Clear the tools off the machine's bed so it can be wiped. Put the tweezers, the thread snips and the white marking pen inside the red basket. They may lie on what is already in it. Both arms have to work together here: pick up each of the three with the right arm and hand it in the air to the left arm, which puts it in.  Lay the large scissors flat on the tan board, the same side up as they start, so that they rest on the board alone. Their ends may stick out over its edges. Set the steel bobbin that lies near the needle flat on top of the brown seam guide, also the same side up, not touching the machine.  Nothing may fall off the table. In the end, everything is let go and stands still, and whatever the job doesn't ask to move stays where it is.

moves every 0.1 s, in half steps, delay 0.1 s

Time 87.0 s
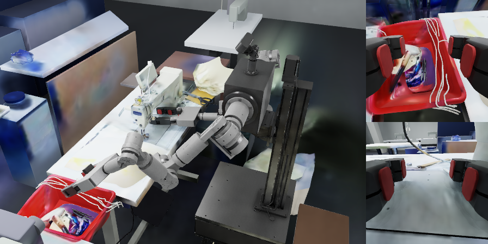C534 R458796708405516528529506596106e628779700 L382772534436566539553501585106e487751519

R524502495e514504520
R524504495e511506523
R526502494
R528502493
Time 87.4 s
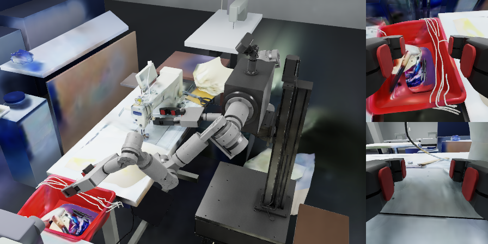C534 R462796707405516528529506596106e632780702 L382772534436566539553501585106e487751519

R528502493
R527502498
R528502500e518502519
R528502500e517502521
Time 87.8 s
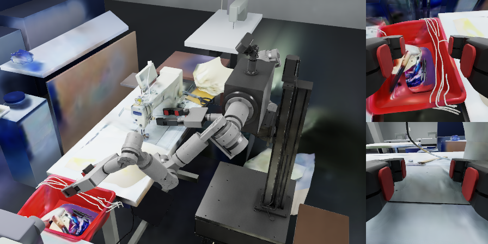C534 R469796706405516528529506596106e637779703 L382772534436566539553501585106e487751519

R528502500
R528502500
R528504500
R529504502
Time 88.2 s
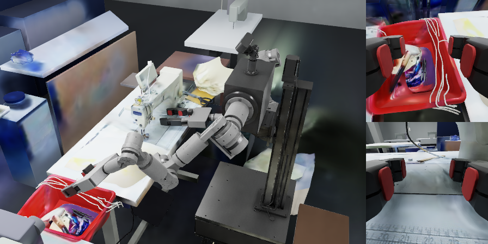C534 R475796705405516528529506596106e641779706 L382772534436566539553501585106e487751519

R527502502
R528502500
R528502500
R528502500e515498522
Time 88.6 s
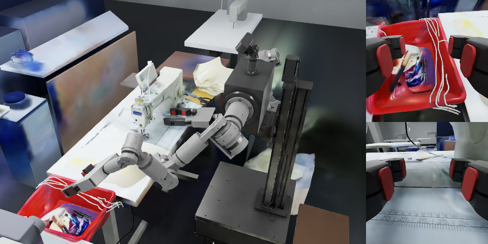C534 R480796706405516528529506596106e646778708 L382772534436566539553501585106e487751519

R522502502e509502522
R512484502
R505464502
R514476507499498503500
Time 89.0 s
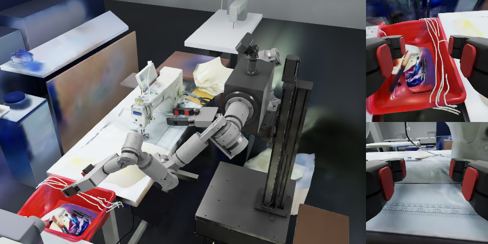C534 R484795706405516528529506595106e648777711 L382772534436566539553501585106e487751519

R520494513501496502500
R523502515502494499500
R524500516502494499500e509502567
R524500516503494501500e465514617
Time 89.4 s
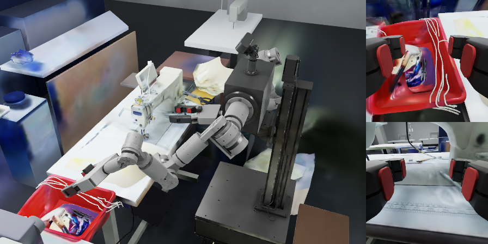C534 R489792708404516525526507596106e651777719 L382772534436566539553501585106e487751519

R524500518e432512639
R520496513501496502500
R520496518503494501500
R522500517503494501500e421484600
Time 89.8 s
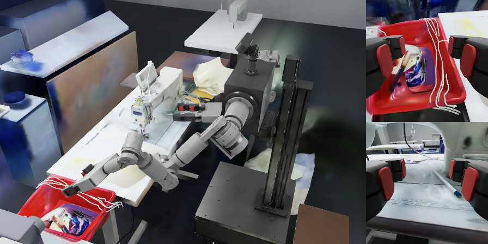C534 R494792711403515521522506597106e641778743 L382772534436566539553501585106e487751519

R521500520503496501500
R523498519503496501500
R524500516502494499500e438474566
R523500515e437472559
